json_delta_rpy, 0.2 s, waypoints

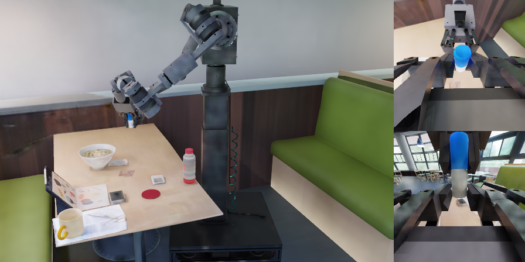R 502 -3 270, 9 99 -10, 100 -9 0, 26. L 502 4 314, -7 -73 -68, -100 10 0, 25. Base. Camera 218 1921 934, -4 -94 -34, -100 4 0

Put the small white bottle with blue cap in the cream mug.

{"right": {"position": {"x": -0.6, "y": 0.6, "z": 0.5}, "rotation": {"roll": 0.4, "pitch": -0.3, "yaw": 0.3}, "grip": 0.32}, "left": {"position": {"x": 0.0, "y": 0.1, "z": -0.2}, "rotation": {"roll": -0.3, "pitch": -0.3, "yaw": 0.0}, "grip": 0.25}}
